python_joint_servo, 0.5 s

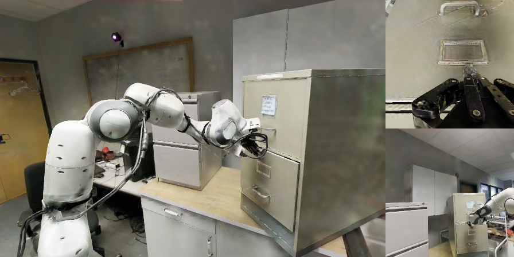R joints -23 13 -5 -104 -10 155 16, 680 -356 395, 52 -36 -78, 57 82 0, 0. Camera -179 -551 733, 82 53 -22, 54 -84 -4
arm.servo_j([-0.394, 0.223, -0.086, -1.811, -0.179, 2.708, 0.276])
arm.gripper.move(0.000)

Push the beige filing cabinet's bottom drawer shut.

arm.servo_j([-0.402, 0.299, -0.082, -1.703, -0.157, 2.677, 0.251])
